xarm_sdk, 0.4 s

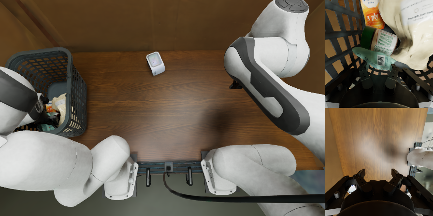R 335 -260 332, 2 0 -100, -100 2 -2, 85. L 209 632 94, -29 12 -95, 14 -98 -17, 63. Camera 7 38 907, 33 -1 -94, -4 -100 0
right.set_servo_cartesian([335.2, -260.3, 332.2, -178.6, -0.1, -90.9])
right.set_gripper_position(850)
left.set_servo_cartesian([208.7, 632.1, 94.0, -170.0, 15.3, 10.9])
left.set_gripper_position(627)

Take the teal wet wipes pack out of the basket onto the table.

left.set_servo_cartesian([276.5, 608.3, 244.1, -170.8, 17.9, 8.6])
left.set_gripper_position(300)
